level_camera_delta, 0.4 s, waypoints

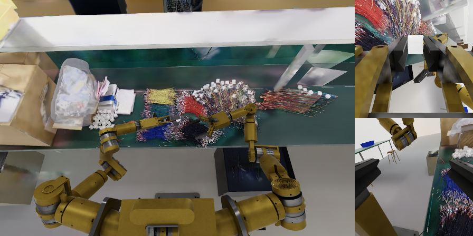R 57 1008 429, -94 14 -32, -29 22 93, 91. L -30 921 469, 81 43 40, 52 -84 -14, 22. Camera 1226, -2 89 46, 100 2 0

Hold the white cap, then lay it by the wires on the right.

R465448527524514550500 L500500500500500500478
